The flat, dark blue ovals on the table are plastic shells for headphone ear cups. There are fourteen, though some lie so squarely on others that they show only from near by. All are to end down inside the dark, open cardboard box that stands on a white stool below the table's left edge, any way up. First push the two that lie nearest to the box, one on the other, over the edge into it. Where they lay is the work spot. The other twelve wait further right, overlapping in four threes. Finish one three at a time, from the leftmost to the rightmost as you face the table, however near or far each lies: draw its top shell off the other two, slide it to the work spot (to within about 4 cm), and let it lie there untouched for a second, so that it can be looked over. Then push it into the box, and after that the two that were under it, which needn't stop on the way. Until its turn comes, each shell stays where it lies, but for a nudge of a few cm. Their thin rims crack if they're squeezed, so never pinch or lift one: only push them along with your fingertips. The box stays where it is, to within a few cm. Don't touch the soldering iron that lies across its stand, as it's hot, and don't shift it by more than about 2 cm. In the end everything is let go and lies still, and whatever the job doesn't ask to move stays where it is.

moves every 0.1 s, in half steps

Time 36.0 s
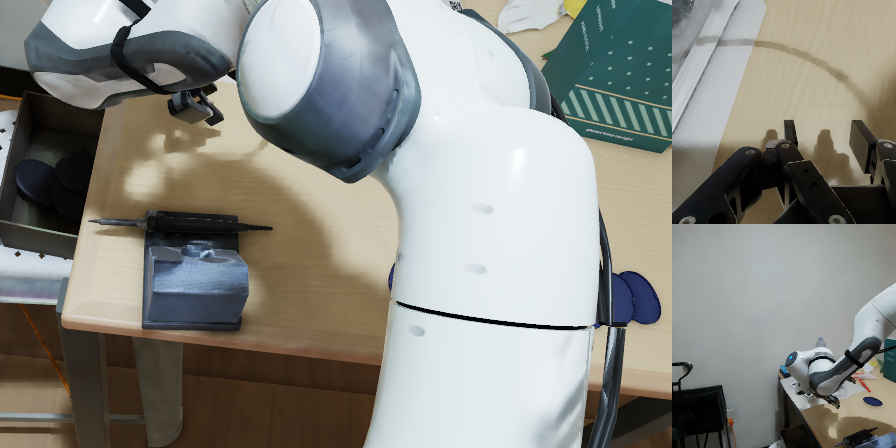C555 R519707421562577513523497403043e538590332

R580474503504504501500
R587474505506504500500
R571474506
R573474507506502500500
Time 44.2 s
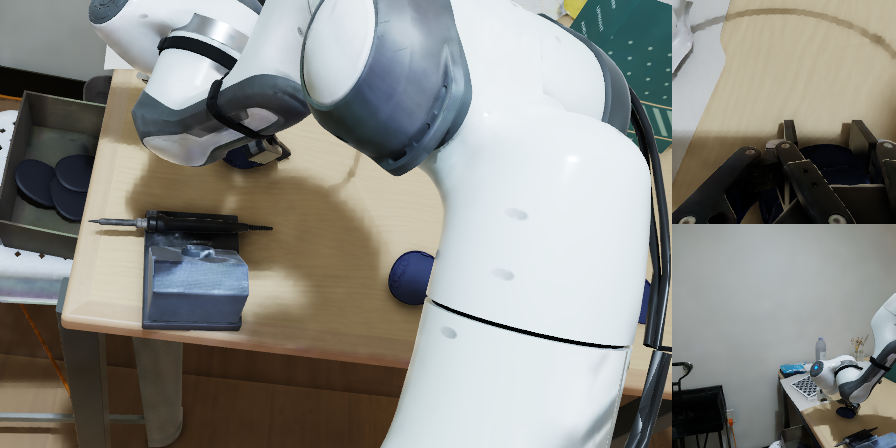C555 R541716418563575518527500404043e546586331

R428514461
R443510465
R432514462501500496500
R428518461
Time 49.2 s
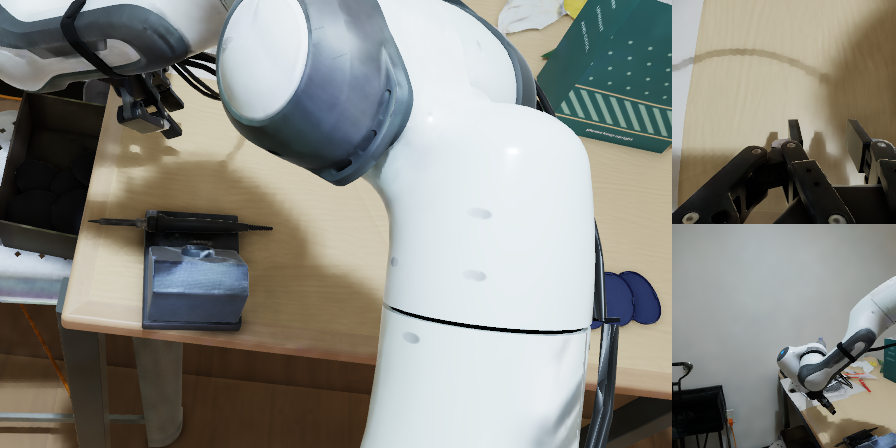C555 R508704409558582500502499400037e535587330

R576490487502534514494
R578488489505536515494
R569488485504534513495
R574488482504536513500
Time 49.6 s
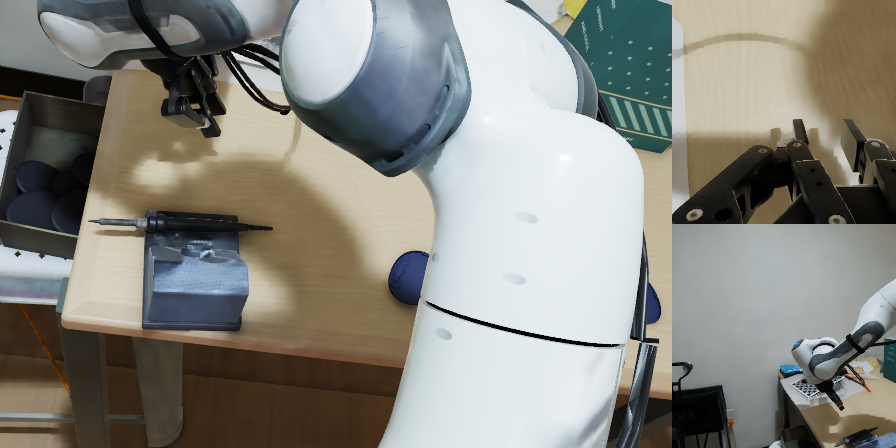C555 R520703411551586492486499401030e543584330

R579490478504538513500
R566490476505534511500
R571492472506536513494
R573492465507538515494
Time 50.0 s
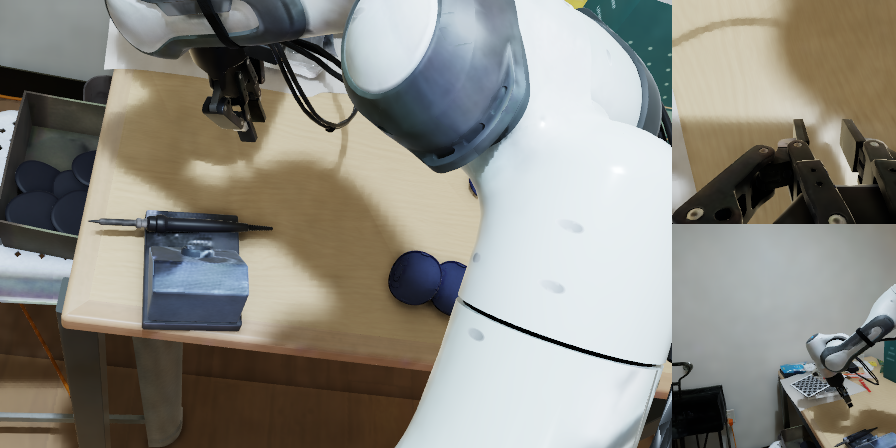C555 R532703410543589486469499405027e552581329

R560492465505534511495
R567490461507536510500
R570490456508538512500
R557492455507534510500
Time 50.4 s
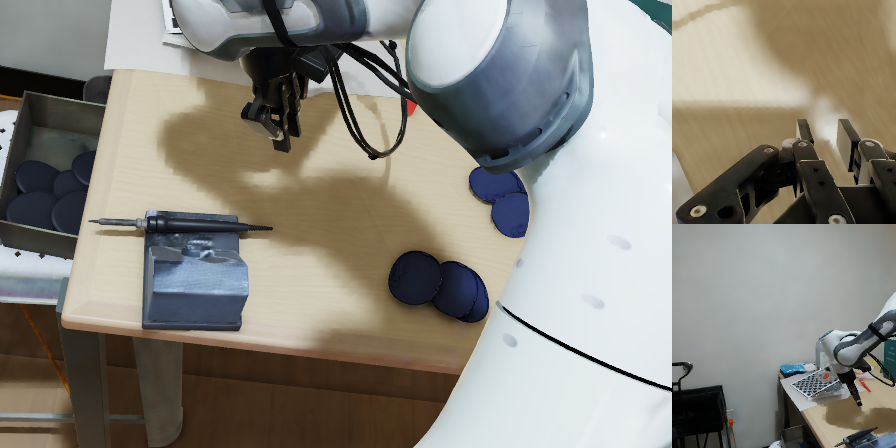C555 R543703408534592482454499411024e560577326

R564492449509534510494
R566492442509536510494
R556492443509534508500
R561492440509536510500
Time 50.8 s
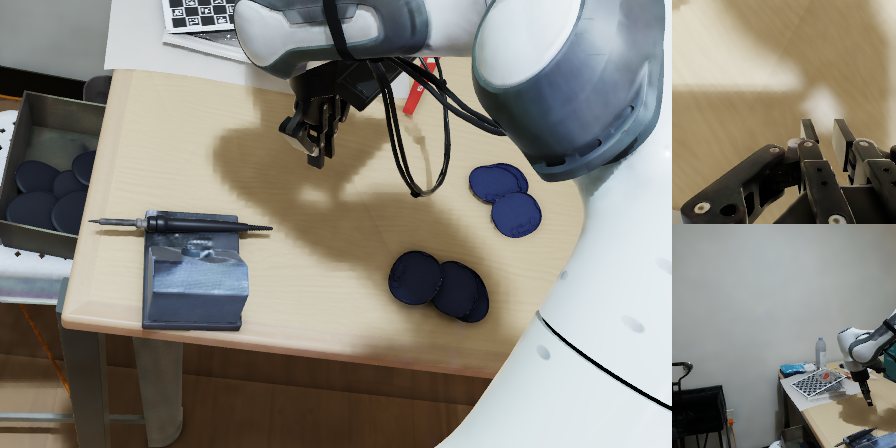C555 R554704403525595481440499420018e568573322

R562492437511538509500
R555492439509534508500
R560492436511536507494
R564492435511538507494
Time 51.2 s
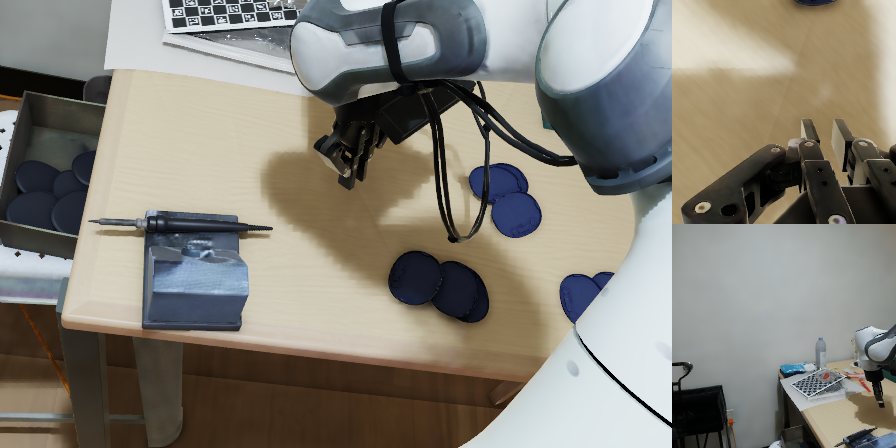C555 R564705397517597482428499431014e574568316

R555490439510534505495
R560490438510536505500
R562492437512538507500
R554492444512534505500
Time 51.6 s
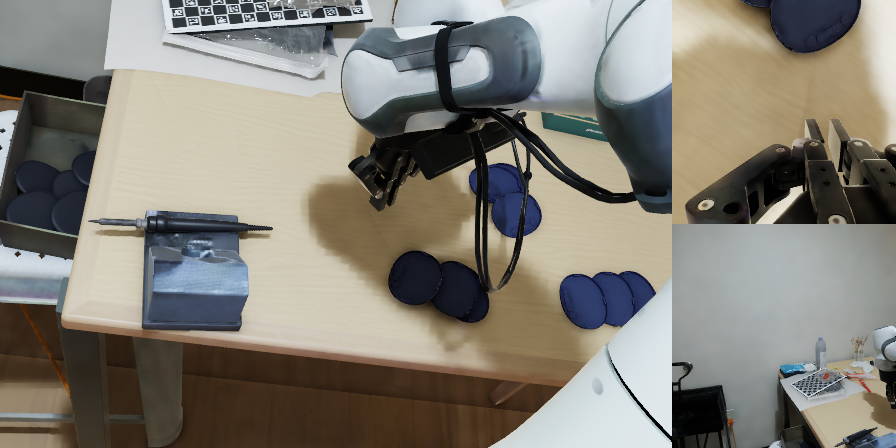C555 R574705390509599485418499443012e579564310

R562494441512536505494
R565496440512538505494
R556496445510534505494
R560500444509536508500
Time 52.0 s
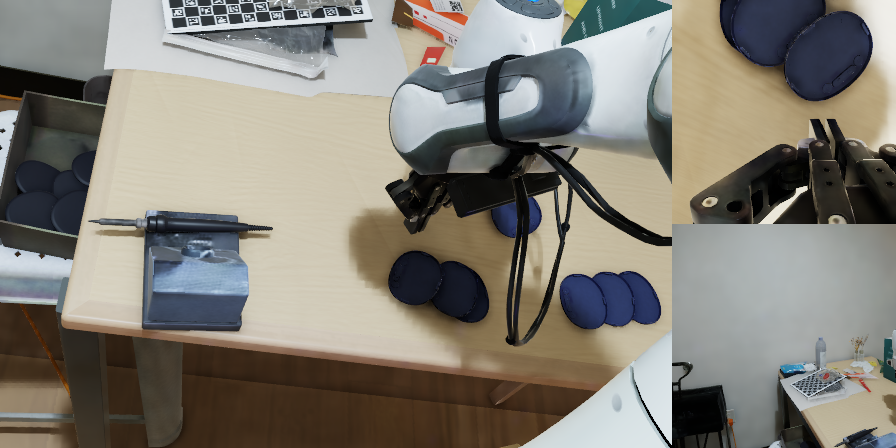C555 R585706383503599490409498458005e583561304

R558504445509536510500
R552504451509532508500
R547506454509530508495
R538506461507526508495
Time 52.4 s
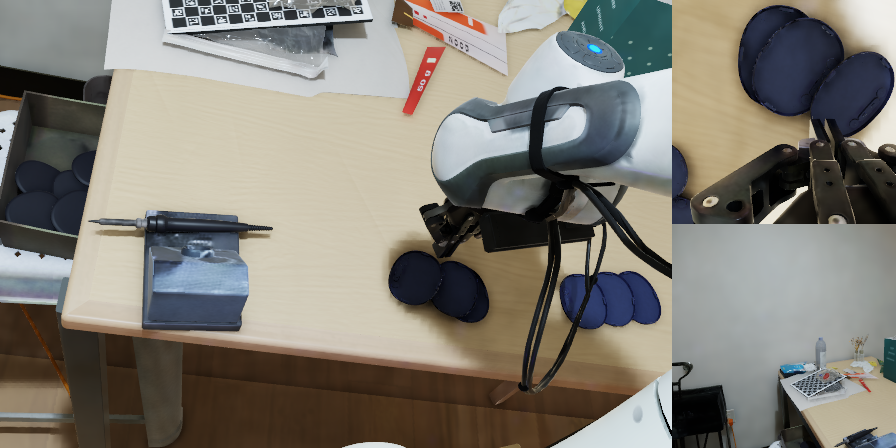C555 R594708377496600495404495473002e588560299

R530504468504522507500
R523502472504516507500
R515506481504510505500
R506510486503508503500
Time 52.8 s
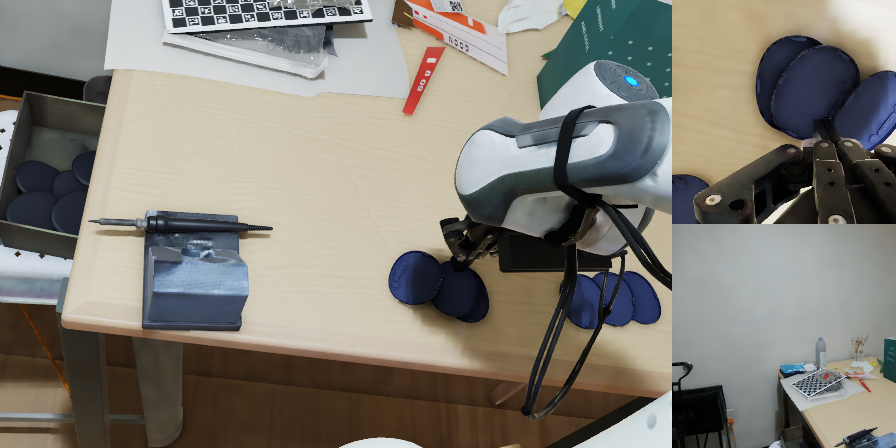C555 R599710374493600498402493482000e591560296

R501514489
R498516492
R494520495
R493522498
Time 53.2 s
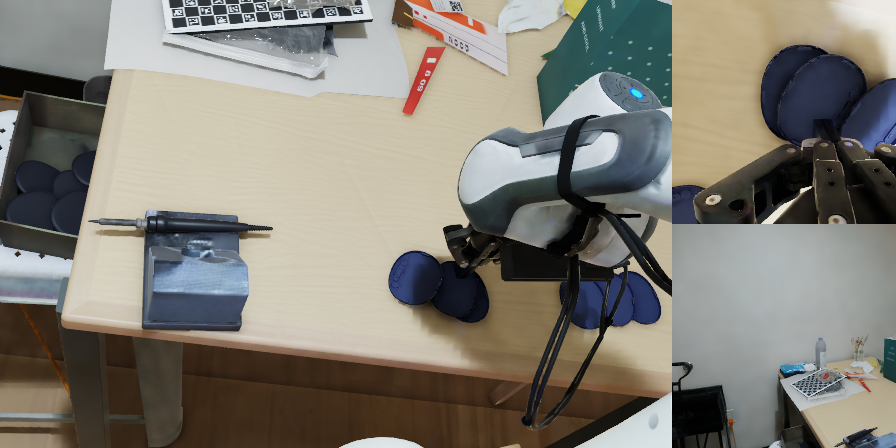C555 R600711373493600499402493483000e592560296

R491522499
R492518500
R492514500
R494510502
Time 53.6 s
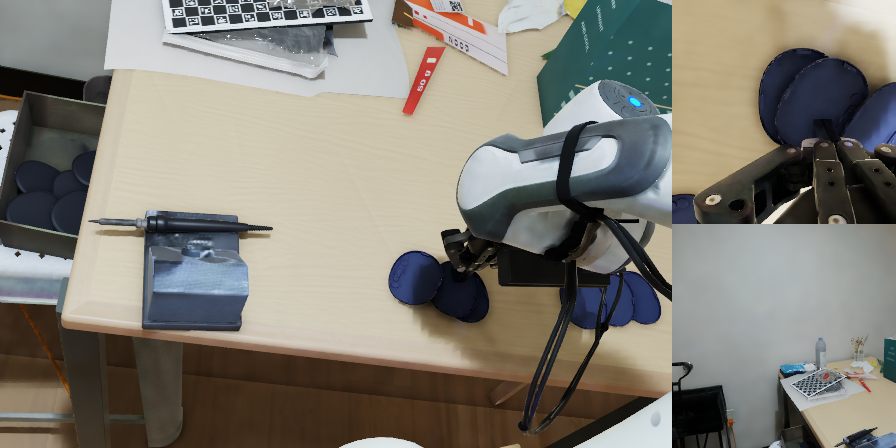C555 R600713372492600499402492484000e592561296

R494508502
R494506502
R494506502
R495506504
R497504503
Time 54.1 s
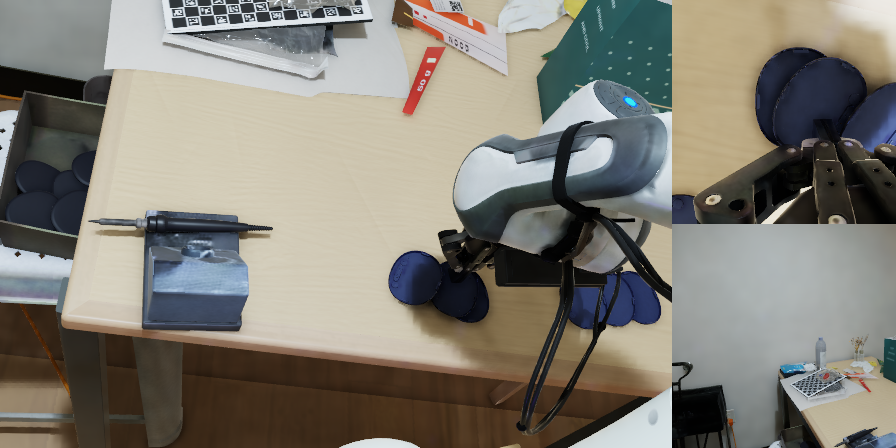C555 R599713372492600499402492483000e592562297

hold
hold
hold
hold
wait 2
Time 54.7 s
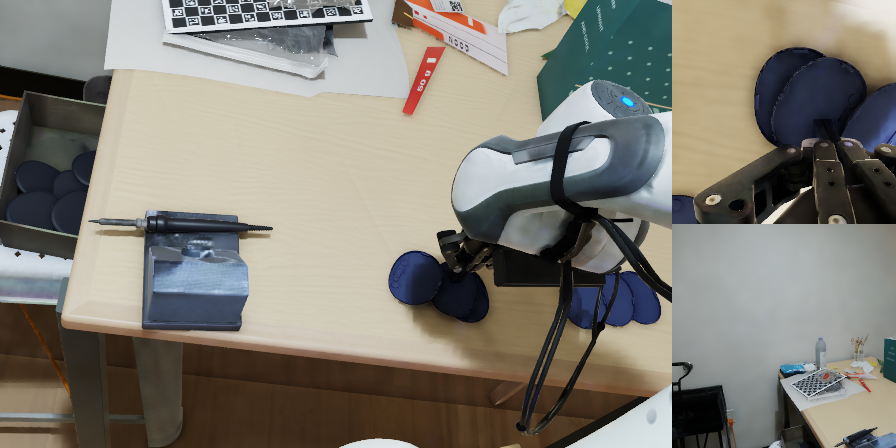C555 R599714372492600499402492483000e592562297

R501506502
R501514502
R500522500
R500526500
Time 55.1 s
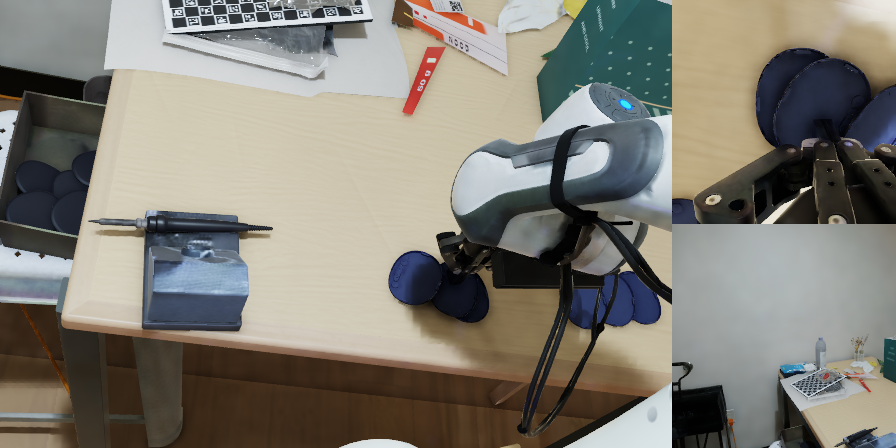C555 R600715372493600499402492483000e592562298

R494524500501502502514
R487518500501502502514
R483516499500500500525
R484518496502500499515
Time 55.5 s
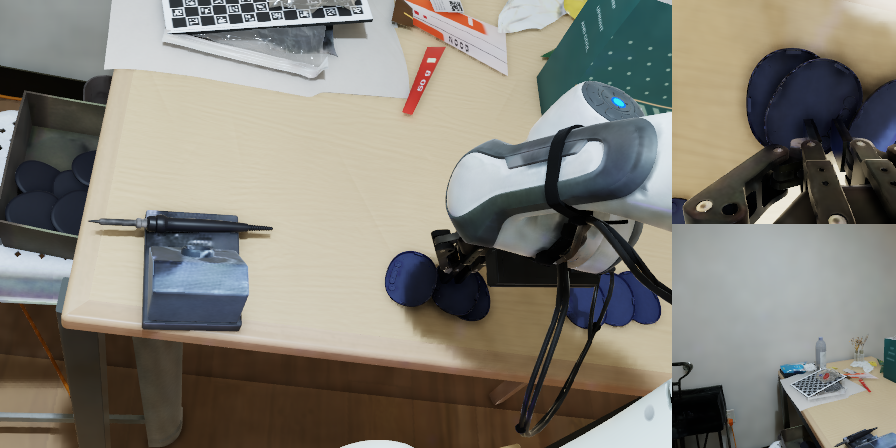C555 R598715373493600498402493484018e592562298

R493518496501500498526
R503520497503500495518
R510520497503500495527
R513520496503500495522
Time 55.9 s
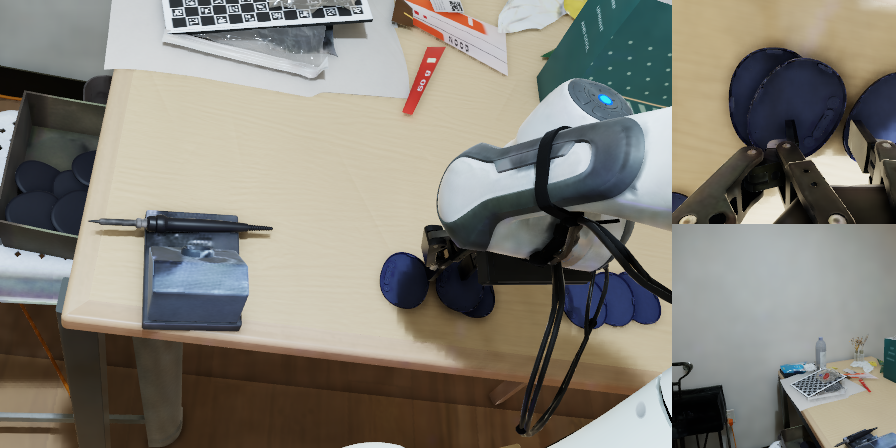C555 R597715374496600499401496483046e590562300

R512518492501500498513
R509516489
R507500489
R505484488499500496500
R501462489500500494495
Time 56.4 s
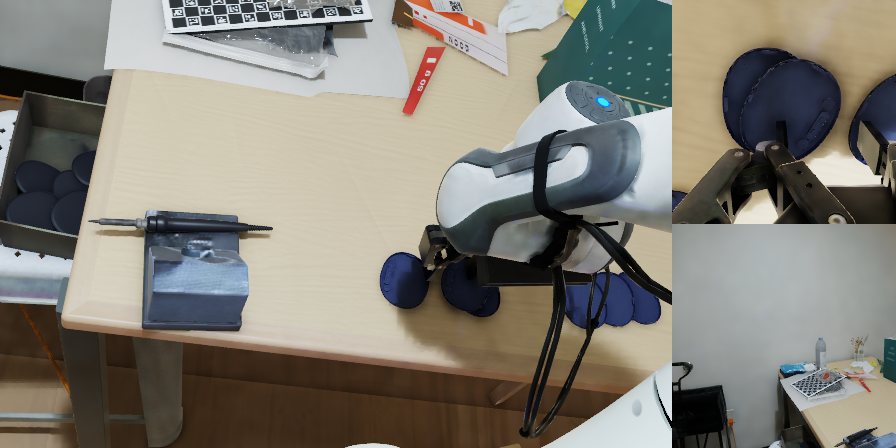C555 R598715374497600500401497483054e590562300

R497440490500500492495
R491436492500500492489
R480440489498500494493
R481456479497500497495
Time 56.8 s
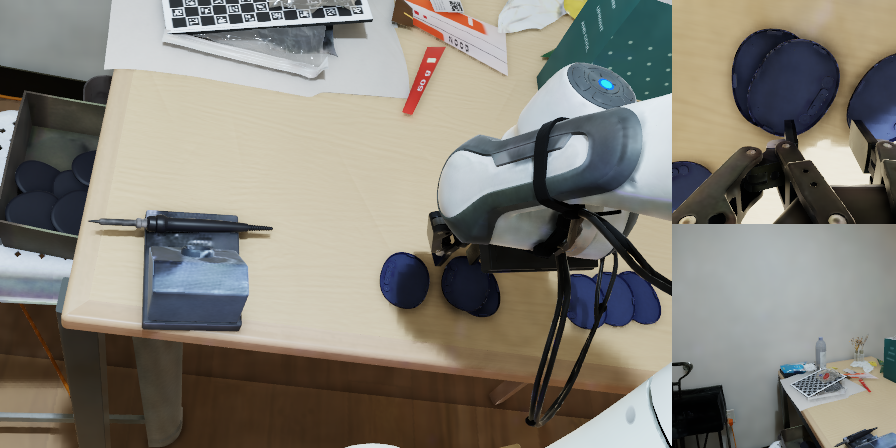C555 R598710377500600503401500483042e587559299

R484472474493502498500
R489480470494502500500
R491488471494502500500
R500500500500500500500
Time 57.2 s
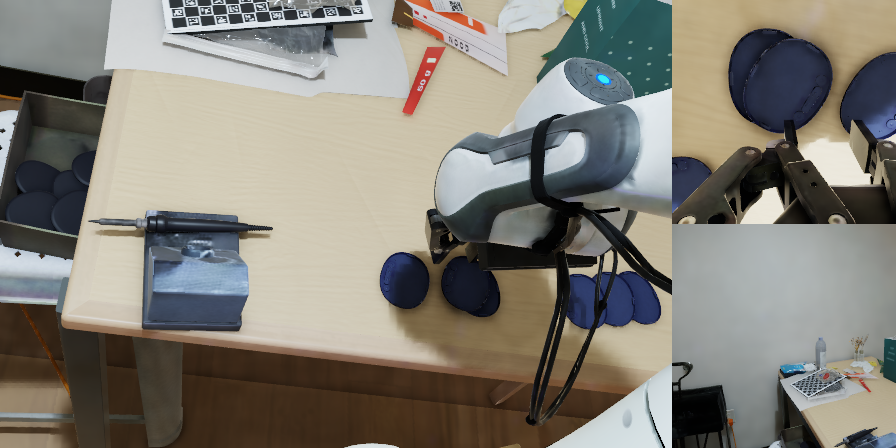C555 R597709377500600503402501483043e586558298

R500500500
hold
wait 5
R495500485487492498500
R491500469474486496500
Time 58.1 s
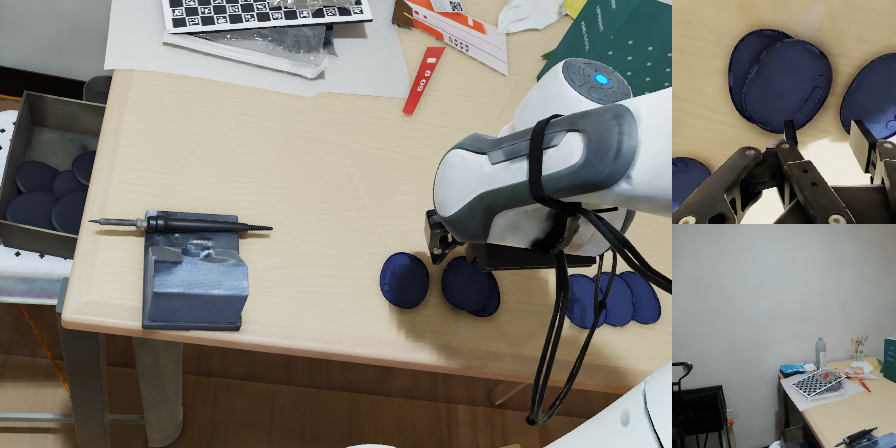C555 R597709376501600501402501482043e585558299

R488500454460478491500
R489498449453474489500
R491496449452470485500
R492498448452470485500
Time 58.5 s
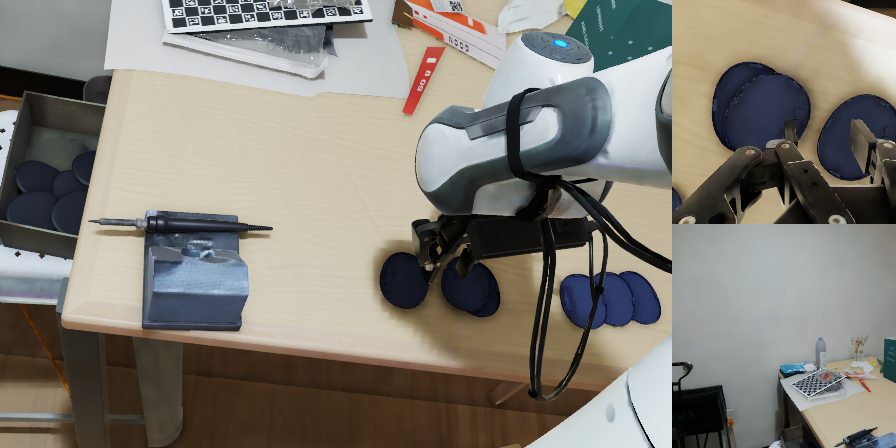C555 R594709369507598480404501471043e582559302

R494500447452470485500
R494504447451470484500
R495506449451470484500
R496508453455472482500
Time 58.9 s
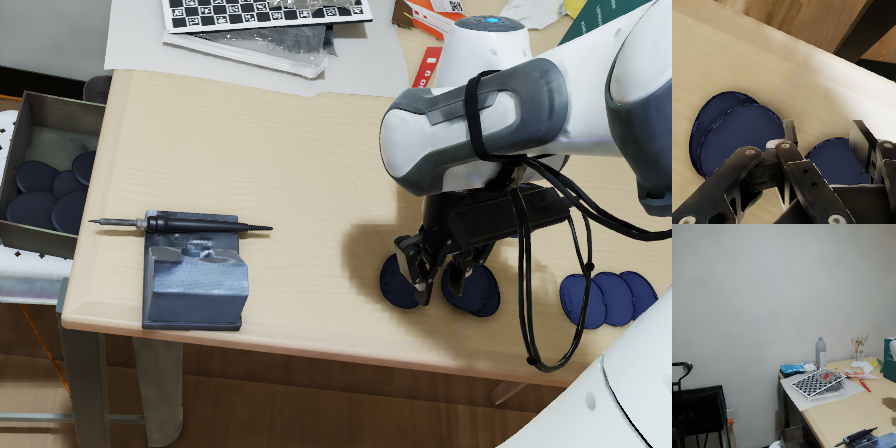C555 R591709361519590460409501458043e578561307

R500506466465478488500
R502512479474484489500
R504514486481490491500
R505516490483492493500
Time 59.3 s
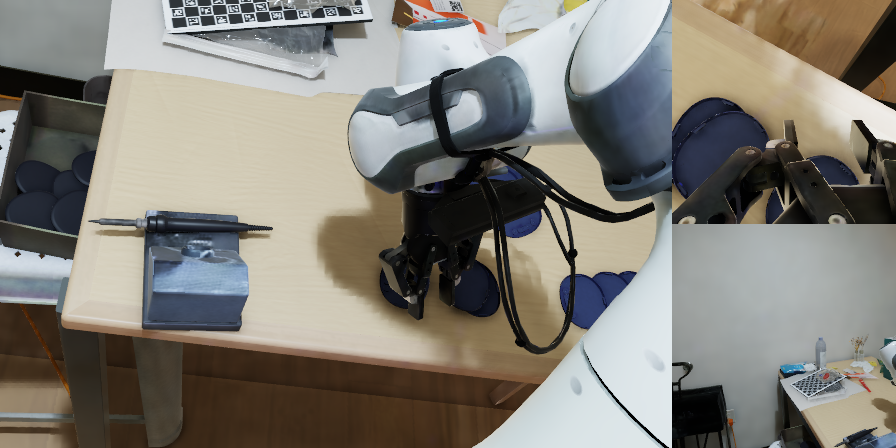C555 R590711358527584452413500451043e576565312

R505516490486494494500
R505516494490496495500
R504516499493498496500
R504514501494500495500
